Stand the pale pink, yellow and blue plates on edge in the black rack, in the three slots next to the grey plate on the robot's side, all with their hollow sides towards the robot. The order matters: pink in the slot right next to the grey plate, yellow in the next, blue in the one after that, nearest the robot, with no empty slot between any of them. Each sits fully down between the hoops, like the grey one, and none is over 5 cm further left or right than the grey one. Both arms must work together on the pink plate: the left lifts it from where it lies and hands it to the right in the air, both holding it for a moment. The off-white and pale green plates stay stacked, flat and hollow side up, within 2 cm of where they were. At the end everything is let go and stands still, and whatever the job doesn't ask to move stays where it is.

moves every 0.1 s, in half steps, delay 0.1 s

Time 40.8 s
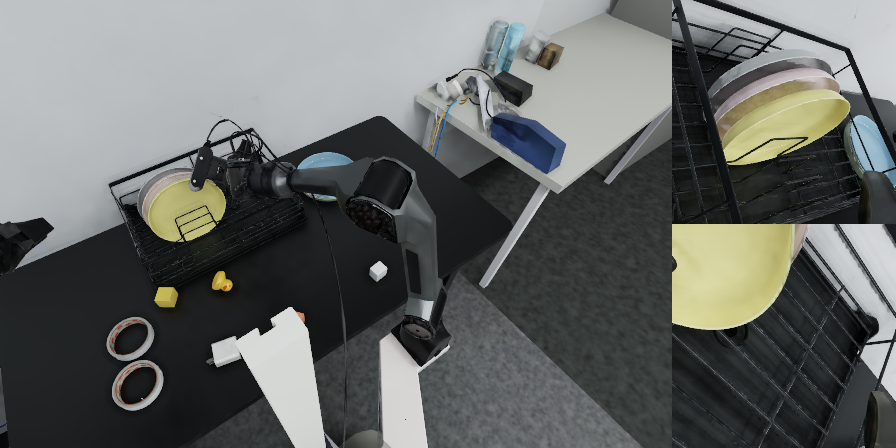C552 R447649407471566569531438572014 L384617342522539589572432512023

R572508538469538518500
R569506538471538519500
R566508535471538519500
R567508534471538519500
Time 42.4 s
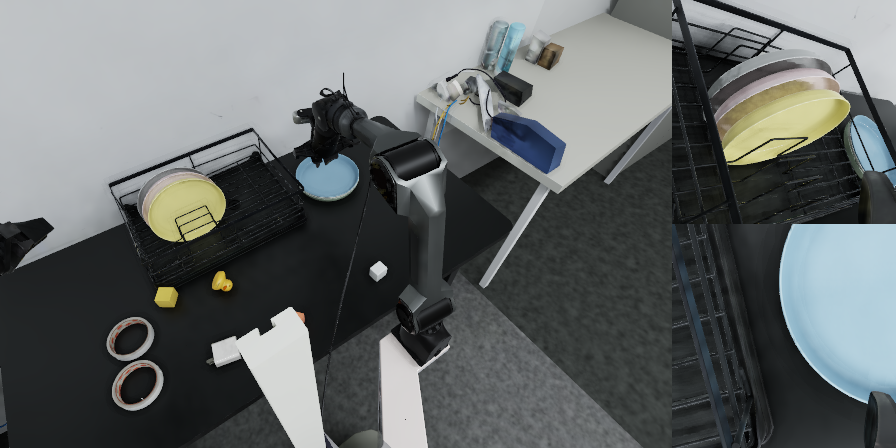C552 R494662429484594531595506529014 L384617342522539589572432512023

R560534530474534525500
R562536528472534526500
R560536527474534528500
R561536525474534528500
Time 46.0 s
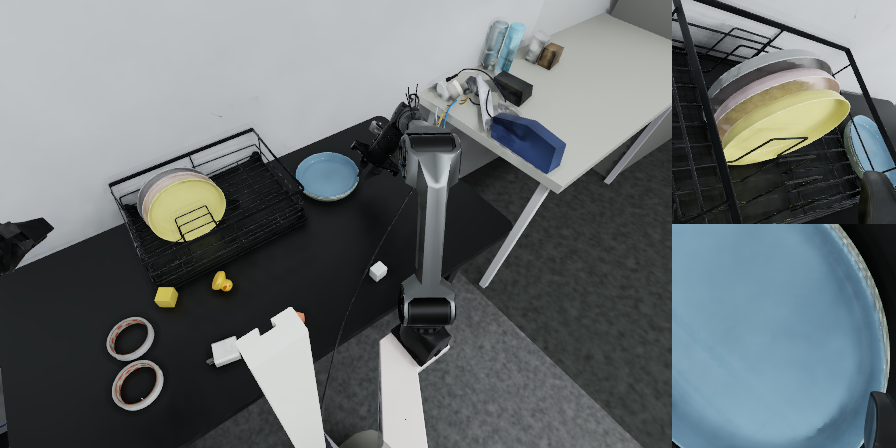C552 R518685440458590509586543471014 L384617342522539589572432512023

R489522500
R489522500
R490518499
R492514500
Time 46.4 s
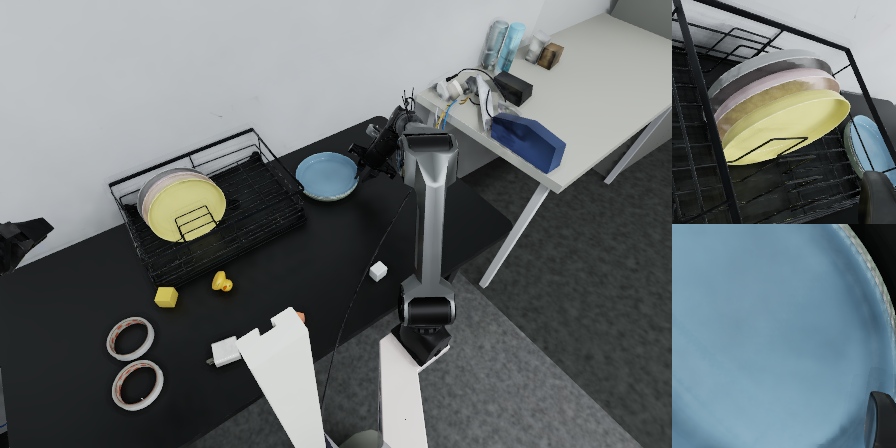C552 R517687441458590509586543471014 L384617342522539589572432512023

R492514500
R493512499
R493508499
R494506497
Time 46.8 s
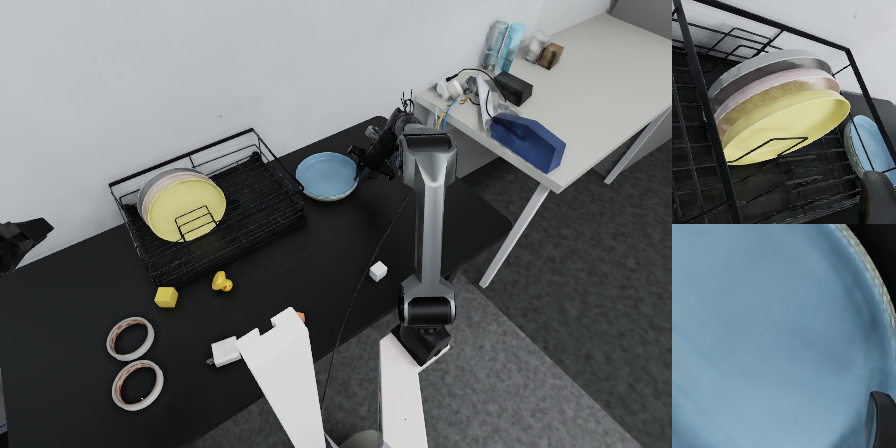C552 R517688441458590509586543471014 L384617342522539589572432512023

R496506499
R496506499
R496506499
R497504497
R497504497
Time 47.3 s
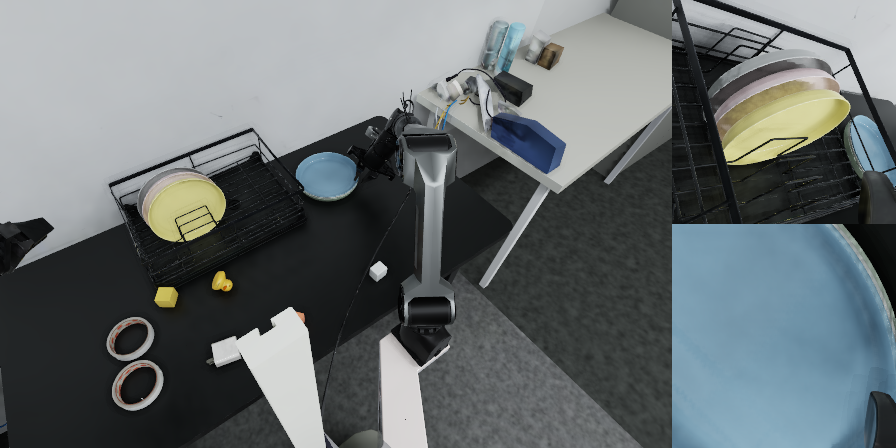C552 R517689441458590510586542471014 L384617342522539589572432512023

hold
hold
hold
R500498500501500499486
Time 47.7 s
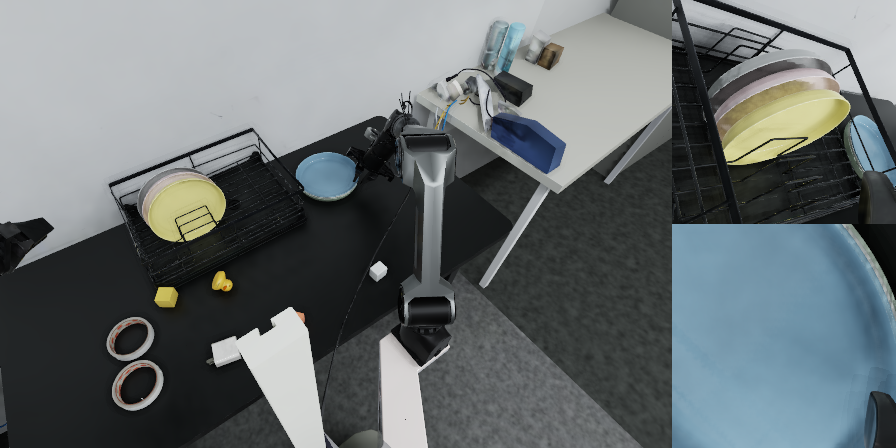C552 R516689441459591509586542471014 L384617342522539589572432512023

R501498501501500499486
hold
hold
hold
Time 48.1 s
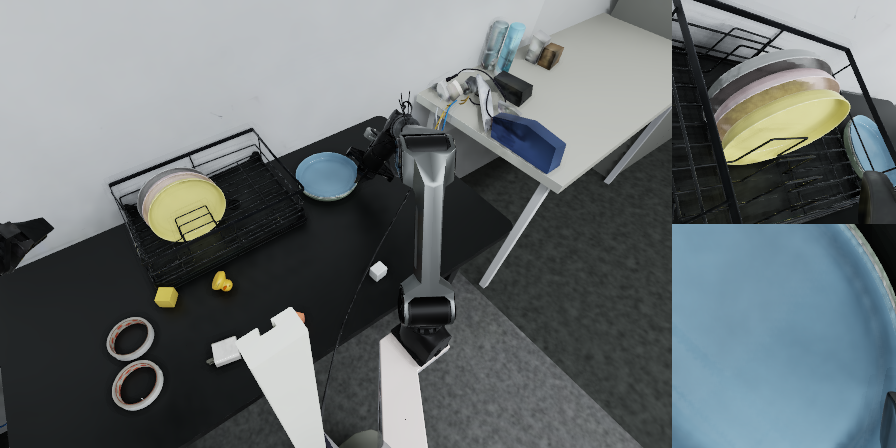C552 R516690440459591509586542471002 L384617342522539589572432512023

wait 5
R501470501
R501442501503498500499
R504414507511494497499
R505392515521490495499
R506382520530486492499
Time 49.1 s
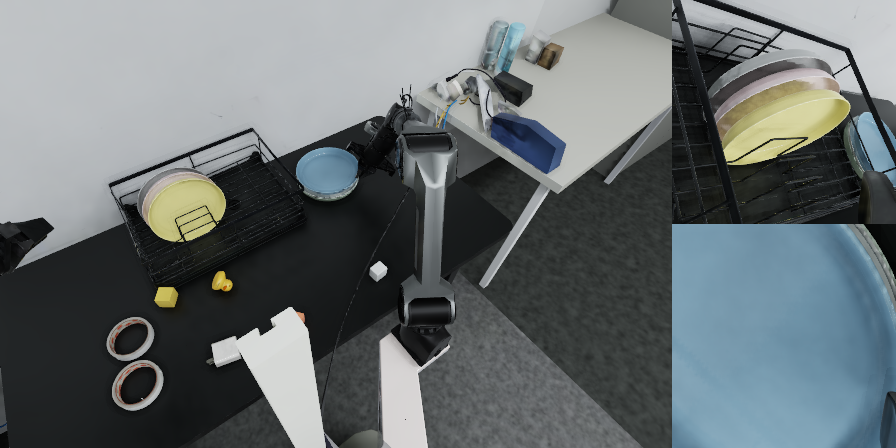C552 R517681442461591513588541475002 L384617342522539589572432512023

R505382518534484491499
R495382511534478488499
R485384505534474485499
R470388494533470482499
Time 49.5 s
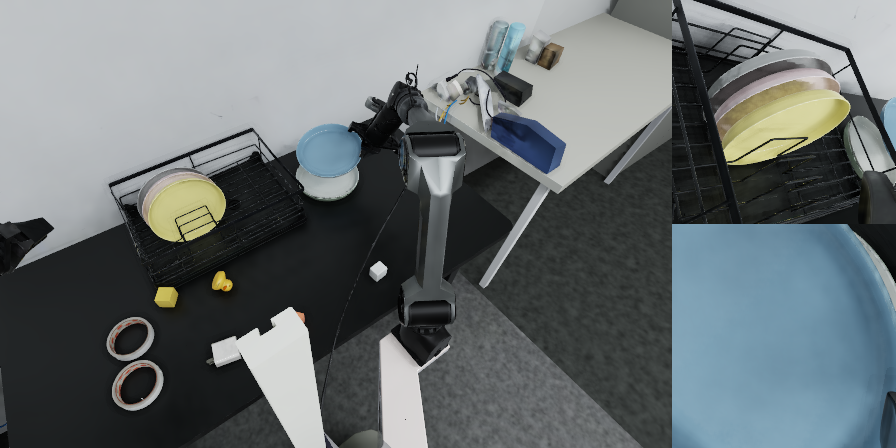C552 R518663444465590526592538491002 L384617342522539589572432512023

R460392487533468482499
R450398480532466481499
R444404477532464481499
R440412470529464481499
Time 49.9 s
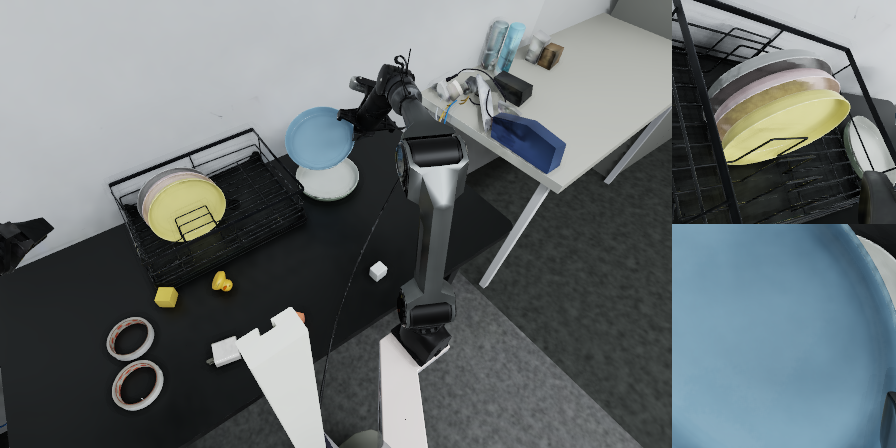C552 R510648441469588535595528514002 L384617342522539589572432512023

R437416468529464481499
R434422465529464481499
R431426462529462478499
R431432462528464479499
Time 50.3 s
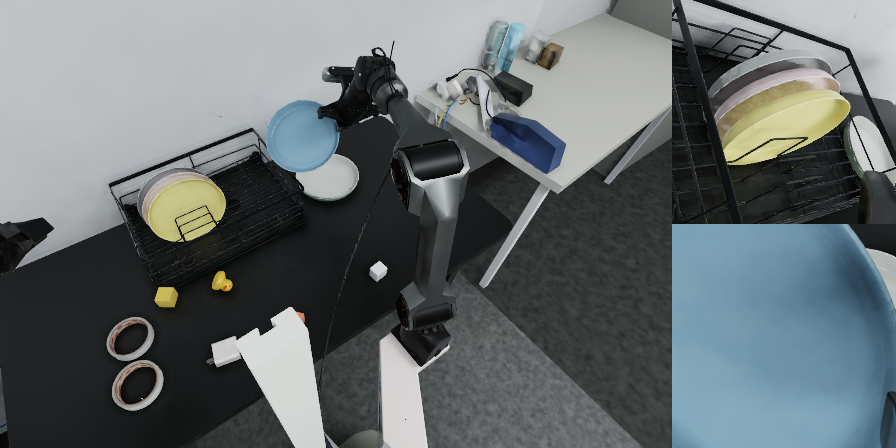C552 R501639436471587540593515534002 L384617342522539589572432512023

R434438462529464481499
R455452474521476487499
R454454473522476488499
R447456472524474487499
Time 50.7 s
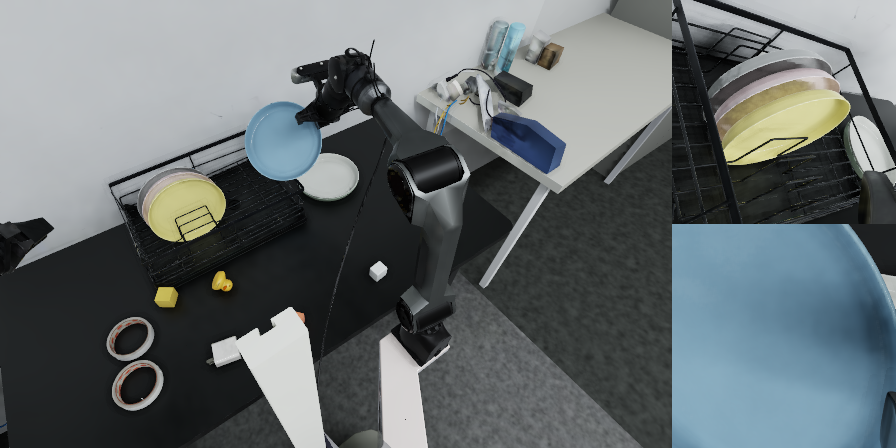C552 R490632429471585545585501553002 L384617342522539589572432512023

R460460478521478490499
R451460473521476490499
R444458469525472488499
R457464478520478491499
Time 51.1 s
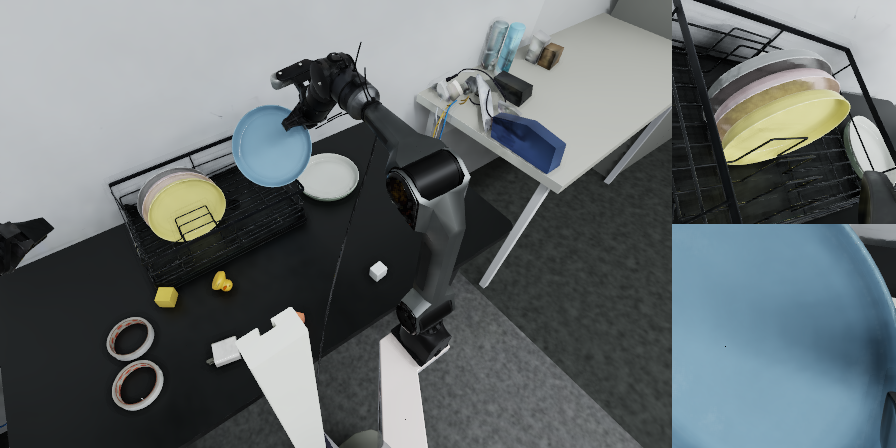C552 R481627423471582549575487565002 L384617342522539589572432512023

R450462474522476491499
R443462468525472488499
R458464480522480491499
R450462474524476492499
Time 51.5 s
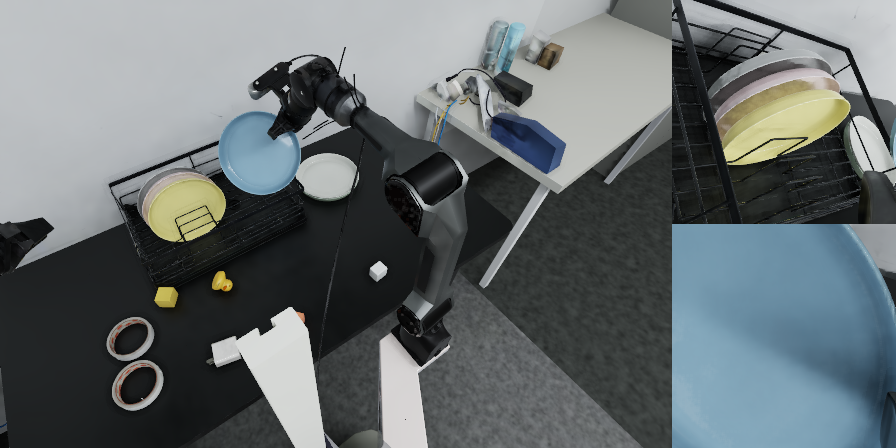C552 R473624417470580552562475574002 L384617342522539589572432512023

R441462469527474489499
R457466478522480494499
R450464474524476492499
R441462469528472491499
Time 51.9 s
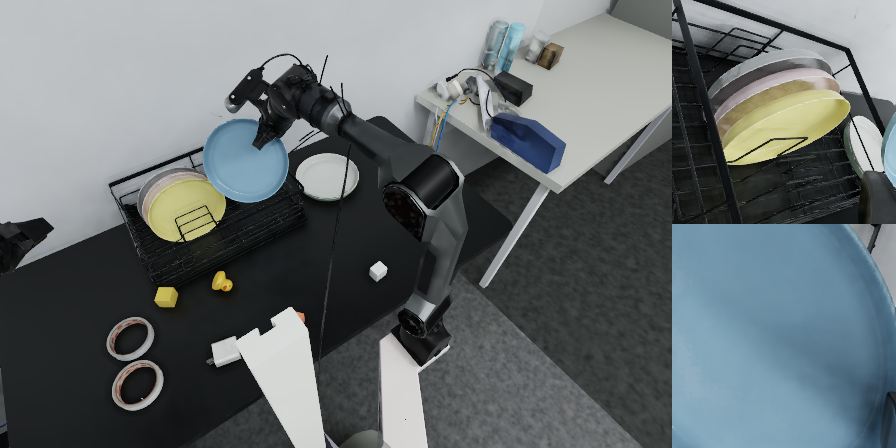C552 R465622412467576556550464579002 L384617342522539589572432512023

R458468480522480494499
R448468476525478494499
R438468472528474491499
R428468468534470488499
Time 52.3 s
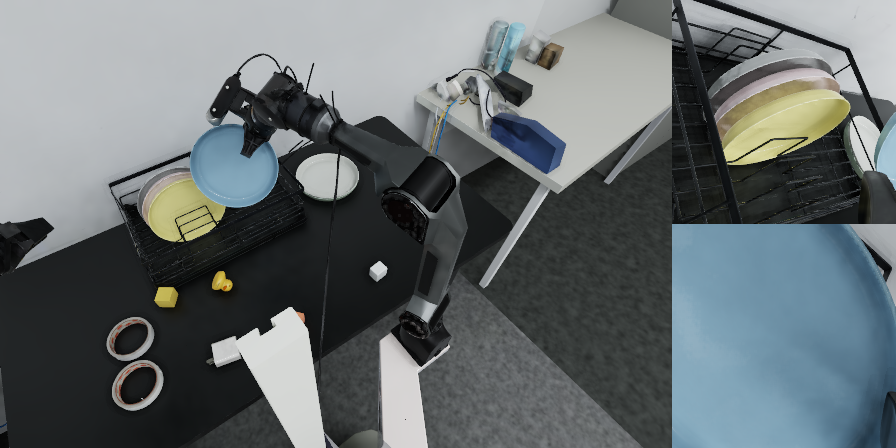C552 R458620408465572559538453580002 L384617342522539589572432512023

R417472463535466486499
R416476464536466488499
R416478467536466488499
R414482468536468488499
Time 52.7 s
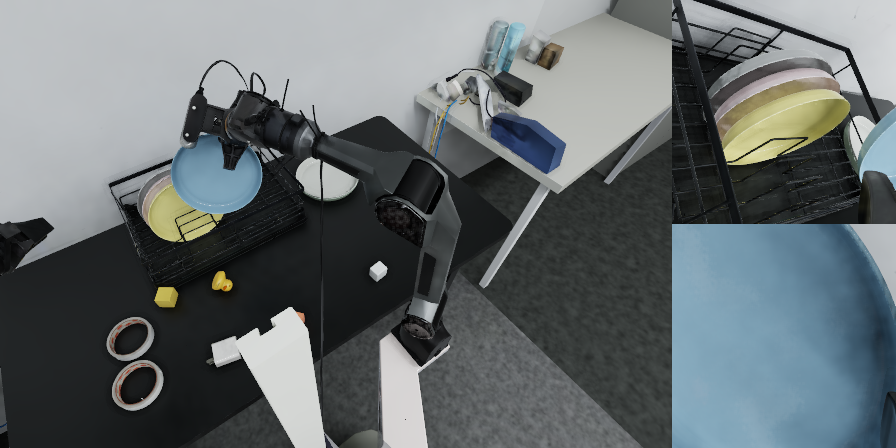C552 R444618400458564564515435574002 L384617342522539589572432512023

R413484470538468486499
R416488472536472488499
R426488479534476491499
R437488485528480494499
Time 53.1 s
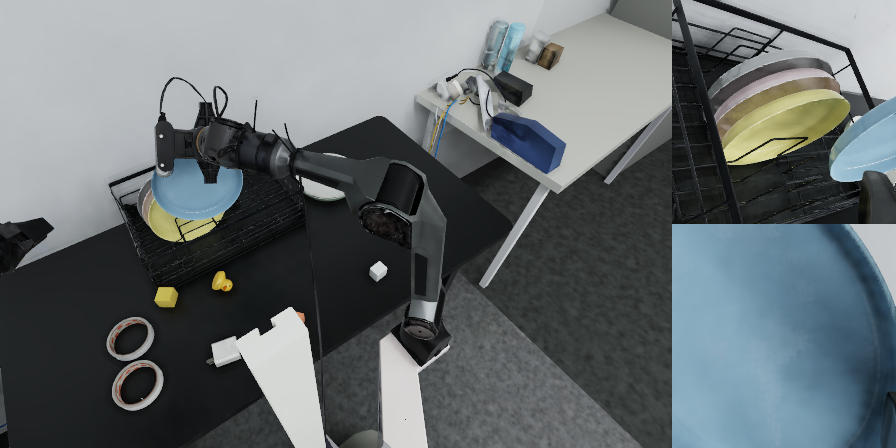C552 R431619394453556568496422562002 L384617342522539589572432512023

R460486493518486498499
R466486495516488498499
R469486495514490500499
R469486495514490500499
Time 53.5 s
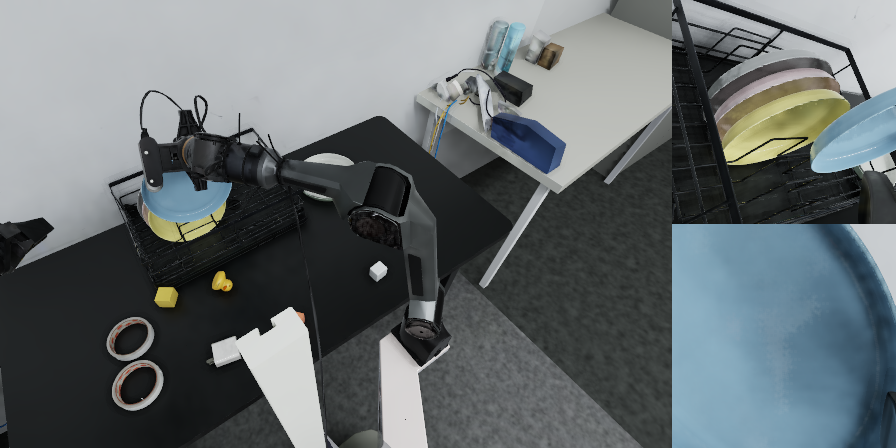C552 R426620392449553568489417555002 L384617342522539589572432512023

R470488494514492500499
R473486496511492500499
R474486498511494500499
R477486498510494501499
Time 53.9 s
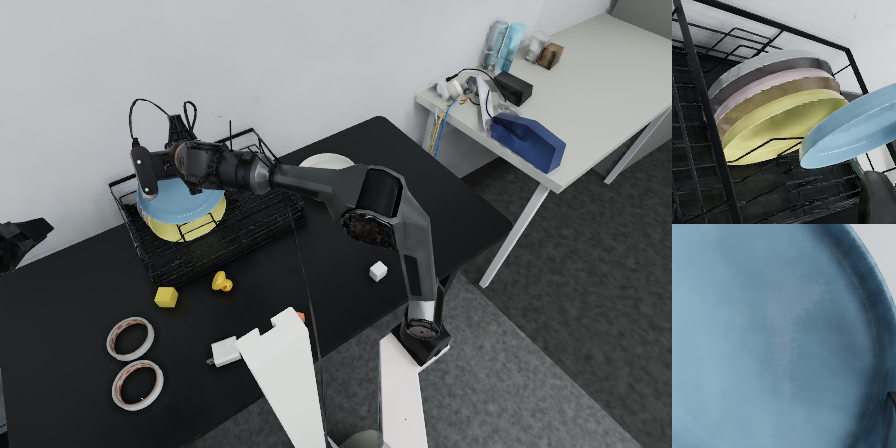C552 R422621391448551569484415551002 L384617342522539589572432512023

R477486498510494501499
R482486499510494501499
R486484500507496501499
R490482502506498503499
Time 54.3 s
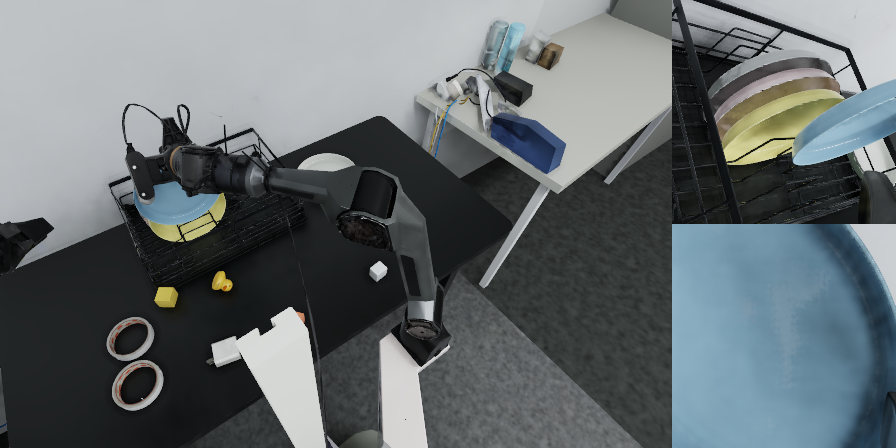C552 R420621390447549569482414548002 L384617342522539589572432512023

R493484502
R494484503
R494484503
R494486503
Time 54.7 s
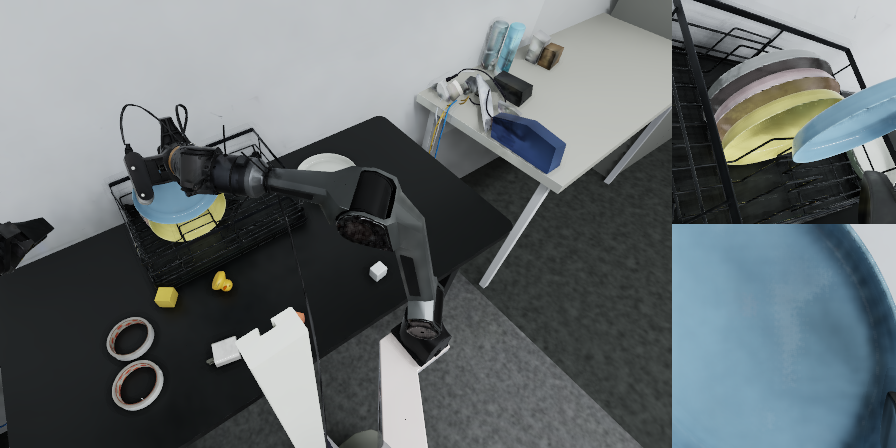C552 R419620390446548569482413546002 L384617342522539589572432512023

R496492502
R499496501
hold
hold
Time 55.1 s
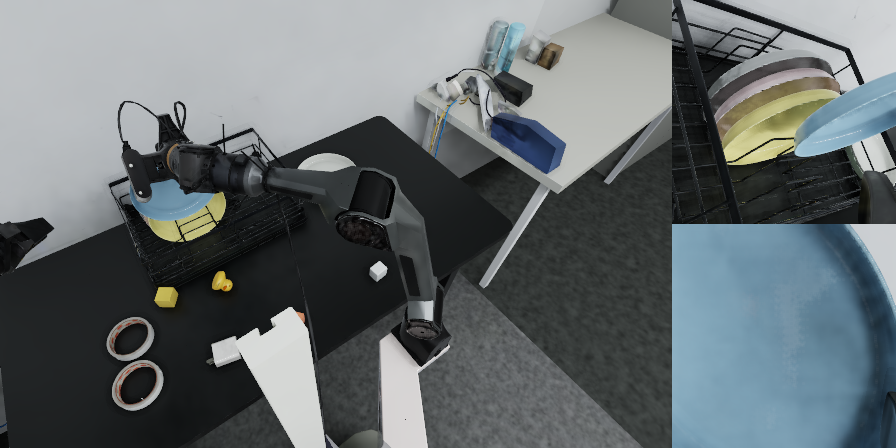C552 R419619391446547569482413545002 L384617342522539589572432512023

hold
R496518504500502503499
R492536509504504504499
R494552506503504503499
R499560501
R503560497
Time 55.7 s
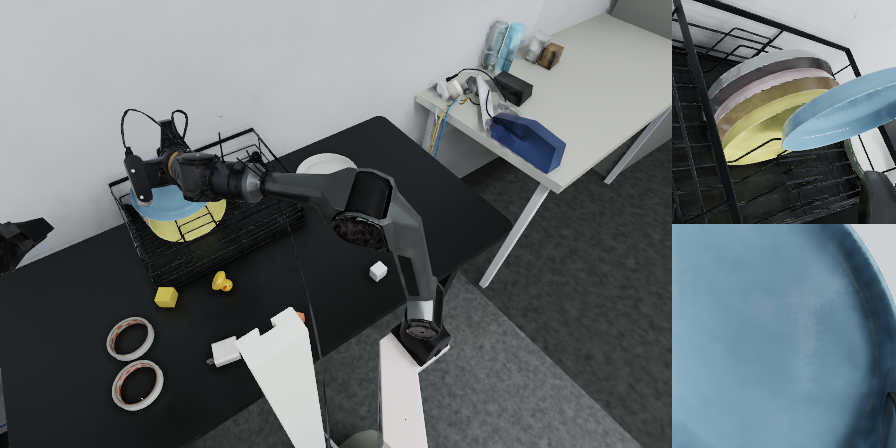C552 R418625392446544571486411544002 L384617342522539589572432512023

R506558494
R507564496
R506570497
R506570500
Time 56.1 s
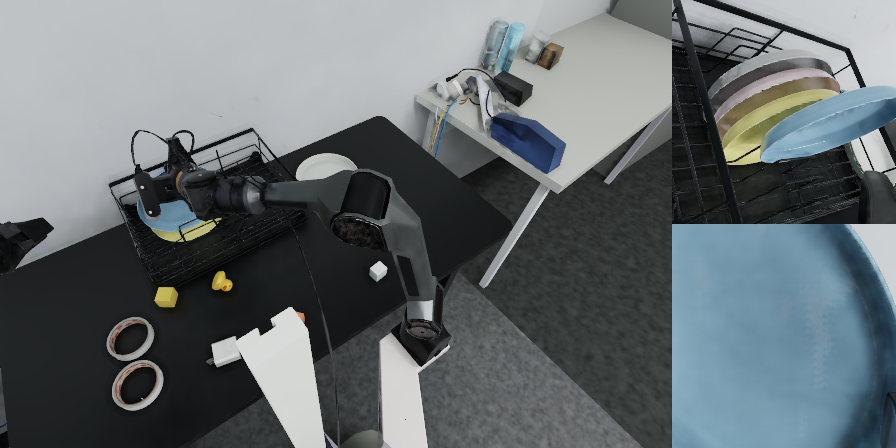C552 R418634391445544571486411544002 L384617342522539589572432512023

R504564501
R506554503
R506534503
R507528504
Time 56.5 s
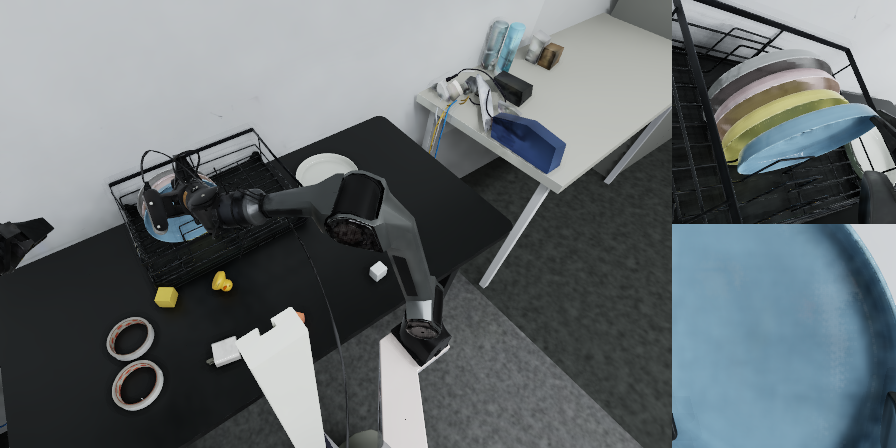C552 R418642391444544571485411544002 L384617342522539589572432512023

R510526504
R510528504498504496499
R511528505498504496499
R510528507
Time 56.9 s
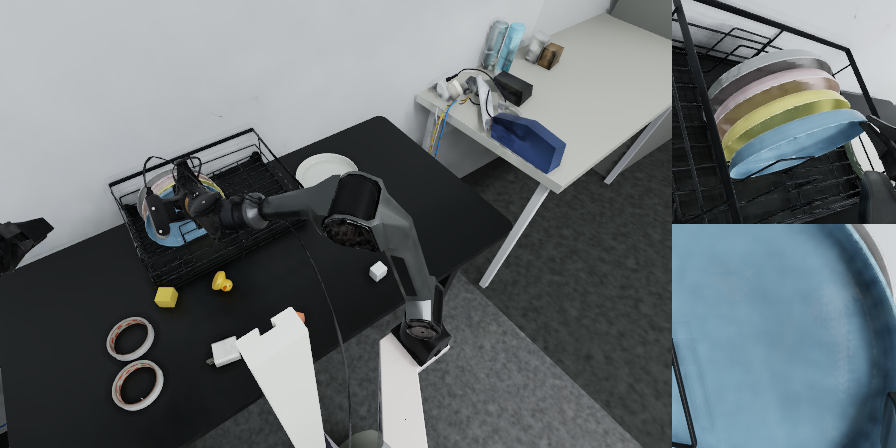C552 R418645390444544570485412544002 L384617342522539589572432512023

R511528505
R511528505
R511522505
R510514507
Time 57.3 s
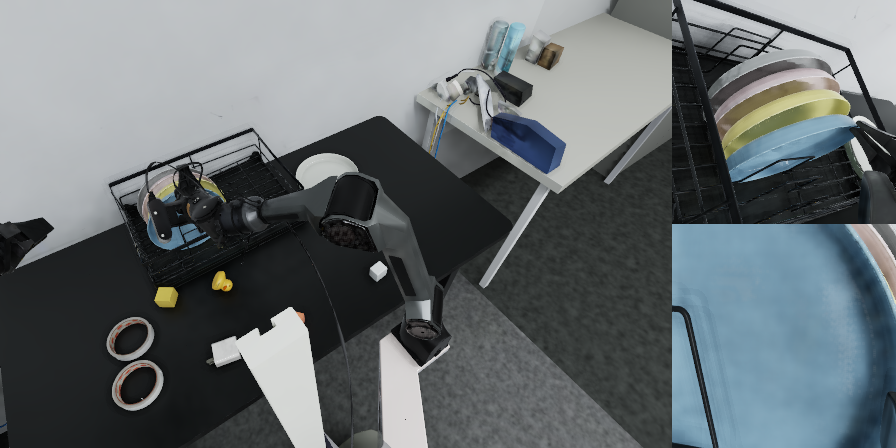C552 R417648390444545570485412545002 L384617342522539589572432512023

R510510507
R513508507
R511506505
R513506507
R511506505
R509506505
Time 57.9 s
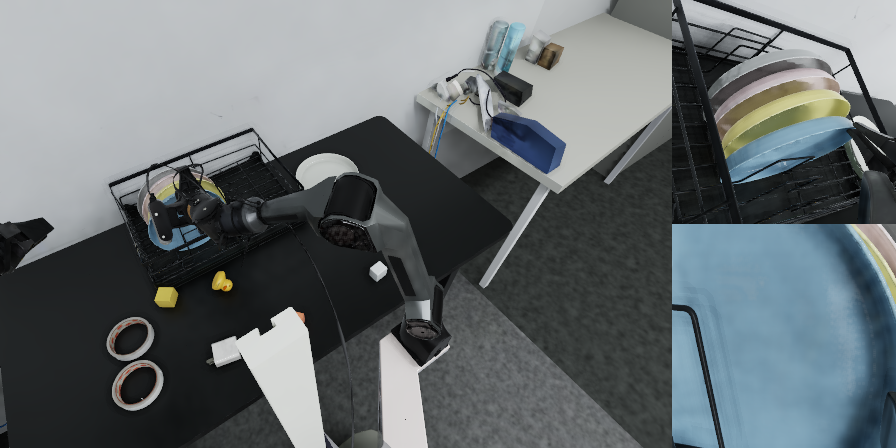C552 R418649390444545570485412545002 L384617342522539589572432512023

R507504504
R506502503
R506504503
R504502501
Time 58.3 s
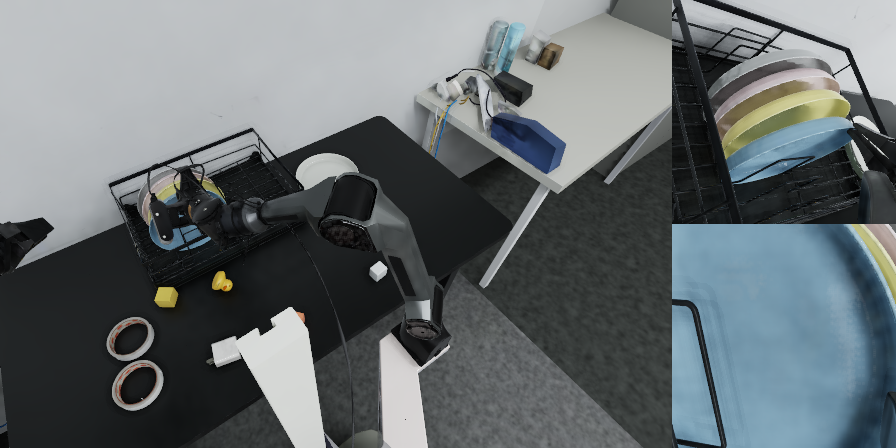C552 R418649390445545570485412545002 L384617342522539589572432512023

R504502501
hold
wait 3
R500502500501500499514
R500502500500500500513
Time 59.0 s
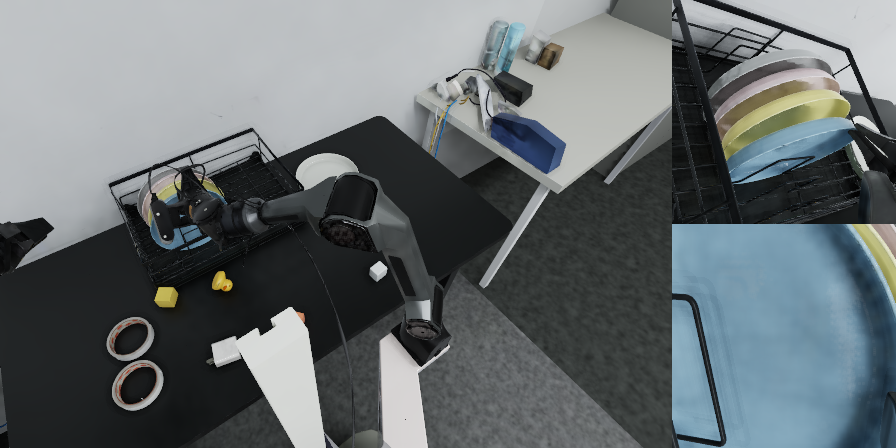C552 R419649391445545571485412545005 L384617342522539589572432512023

R500502500500500500509
R496498499
R496496499
R496496499
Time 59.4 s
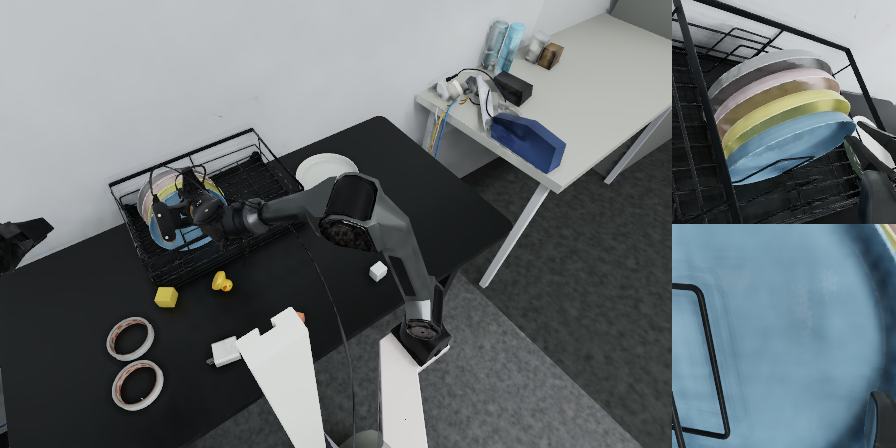C552 R419650391446545571484412544013 L384617342522539589572432512023

R509482484
R522466468
R534444464
R540430464
R545418471
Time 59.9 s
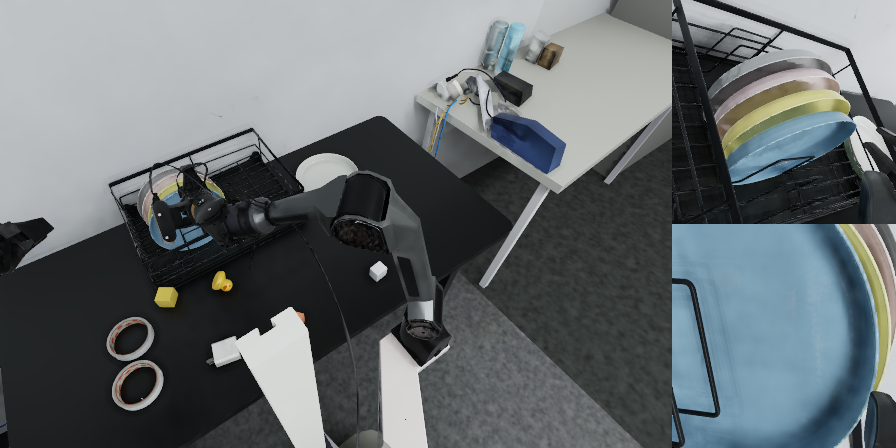C552 R423642386445544571485411544013 L384617342522539589572432512023

R547412476
R532442484
R517472491
R504490496
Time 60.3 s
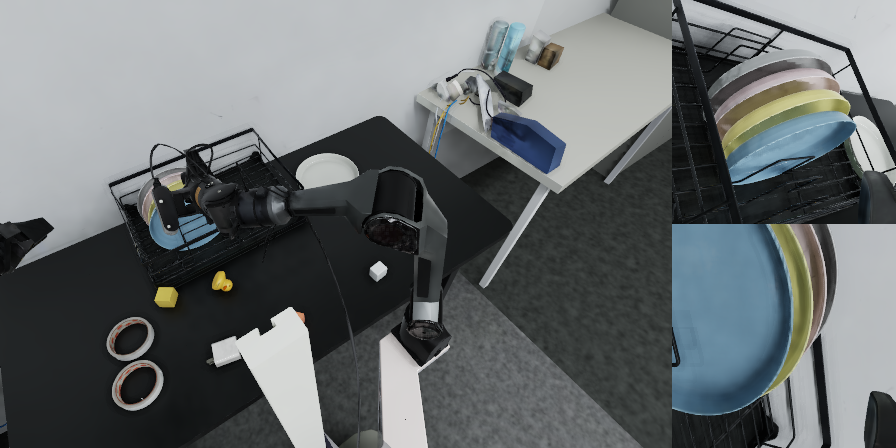C552 R429631384446544571485411544013 L384617342522539589572432512023

R498496496
R498496496
R498494496
R499494499
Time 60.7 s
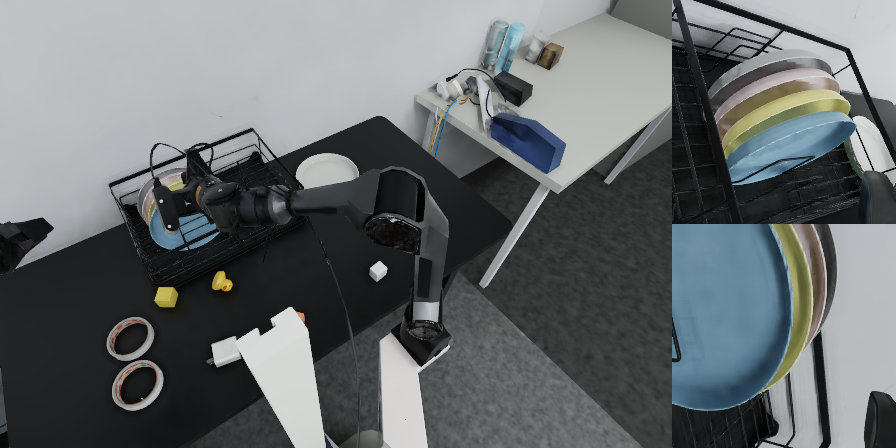C552 R429631383446545571484412544013 L384617342522539589572432512023

R499494499
R500496500
hold
hold
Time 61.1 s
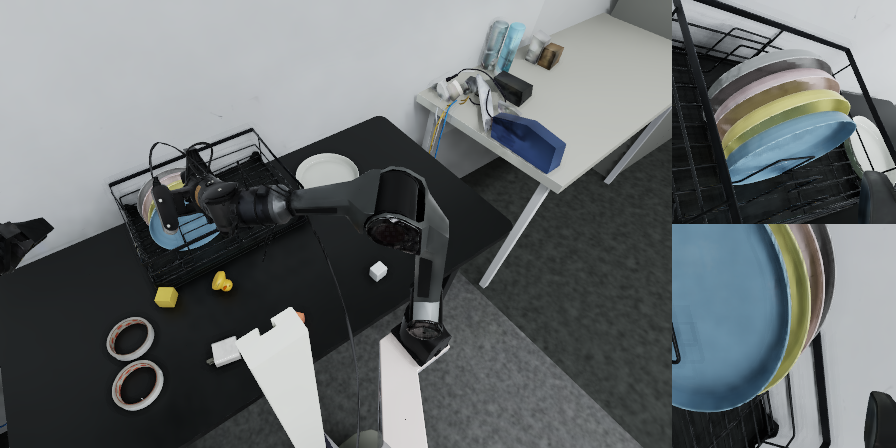C552 R429631383446545571485412544013 L384617342522539589572432512023

hold
hold
hold
hold
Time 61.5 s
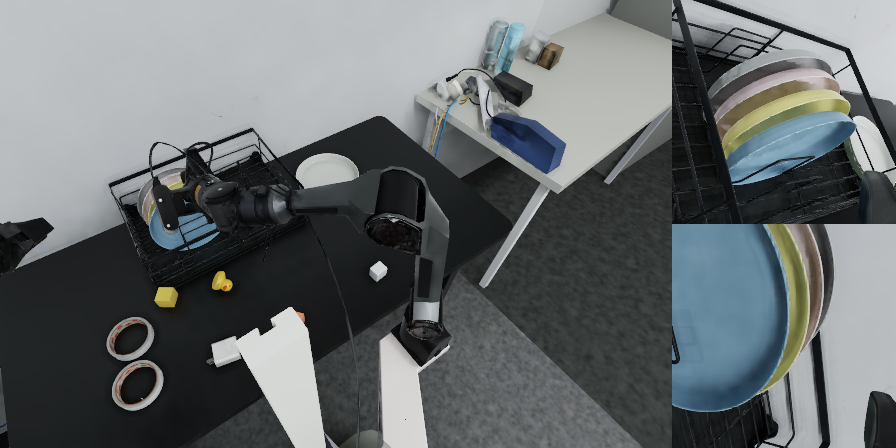C552 R429631383446545571485412544013 L384617342522539589572432512023

hold
hold
hold
hold
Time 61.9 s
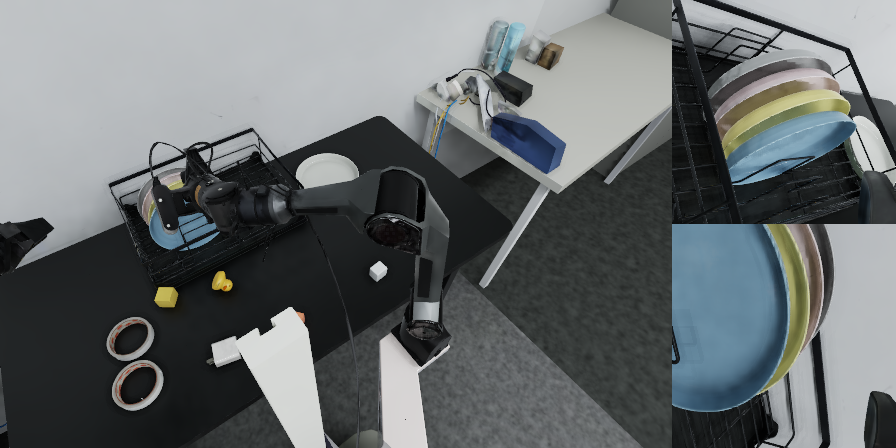C552 R429631383446545571485412544013 L384617342522539589572432512023

hold
hold
hold
hold
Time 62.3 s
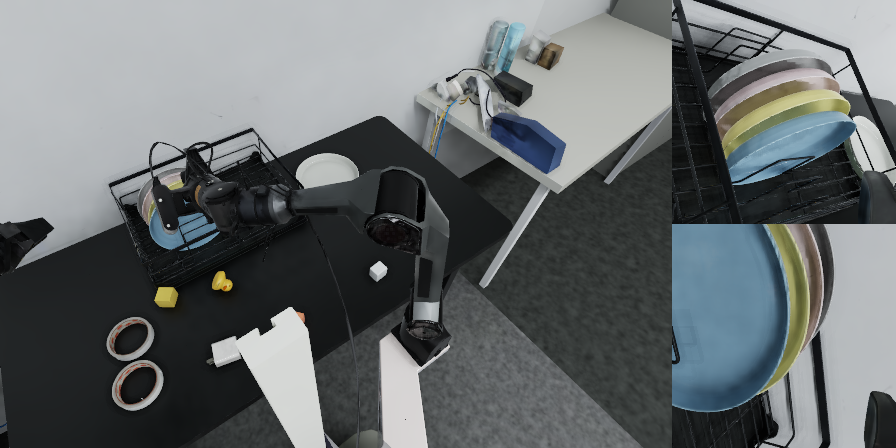C552 R429631383446545571485412544013 L384617342522539589572432512023

done
